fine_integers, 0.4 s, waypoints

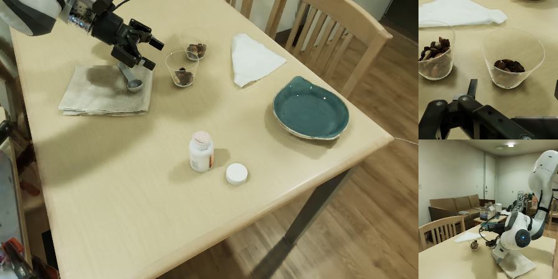R 549 184 70, 67 -52 -53, -60 -80 2, 88. Camera 351 -418 506, 32 53 -78, 87 -50 1
54855,18377,7000,23739,-7735,13043,8780

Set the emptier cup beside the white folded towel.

59625,15261,2204,23922,-8004,12876,8780
